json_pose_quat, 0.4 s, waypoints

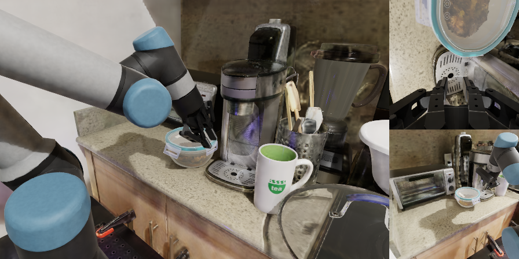R 390 -24 129, 42 -24 -87, 91 14 40, 25. Camera -86 -375 415, 70 59 -40, 65 -76 1
{"arm": {"position": [0.390, -0.024, 0.129], "rotation": [0.247, 0.653, 0.714, 0.055], "gripper": 0.025}}

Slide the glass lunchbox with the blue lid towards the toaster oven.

{"arm": {"position": [0.416, -0.026, 0.088]}}
